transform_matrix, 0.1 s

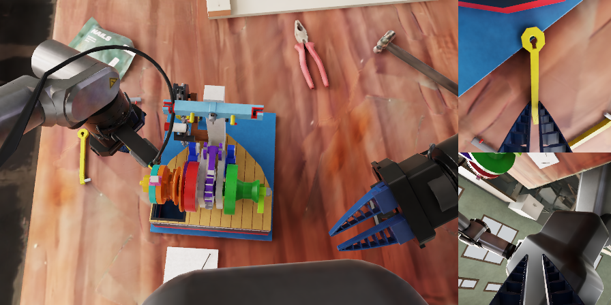R 197 -162 281, -35 89 -30, -74 -46 -49, 20. L 463 192 16, -4 -6 -100, -72 69 -1, 9. Camera 134 -7 775, 37 -3 -93, -7 -100 0
right matrix: 0.567 -0.745 -0.352 0.197 -0.050 -0.457 0.888 -0.162 -0.822 -0.486 -0.296 0.281; gripper: 0.020
left matrix: -0.691 -0.722 -0.042 0.463 -0.720 0.692 -0.056 0.192 0.070 -0.008 -0.998 0.016; gripper: 0.009

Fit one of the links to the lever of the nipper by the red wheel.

right matrix: 0.656 -0.664 -0.359 0.199 0.007 -0.470 0.883 -0.151 -0.754 -0.582 -0.304 0.279; gripper: 0.021
left matrix: -0.688 -0.724 -0.041 0.463 -0.722 0.689 -0.058 0.193 0.070 -0.010 -0.997 0.041; gripper: 0.000
